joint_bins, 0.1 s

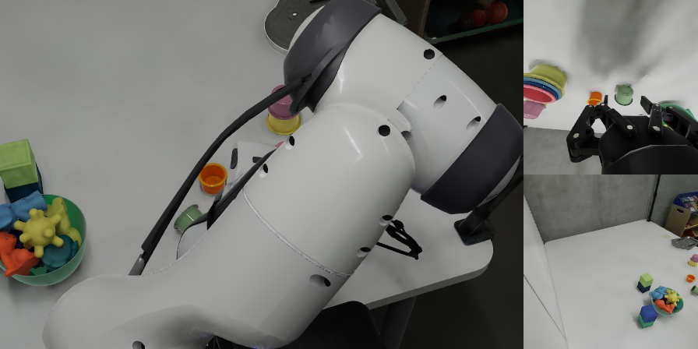R joints -69 51 22 -144 -43 203 -42, 428 -149 62, 48 26 -84, -47 88 0, 75. Camera -251 -8 1152, 55 -19 -81, -32 -95 0

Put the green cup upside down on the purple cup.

127 128 128 128 129 128 127 220
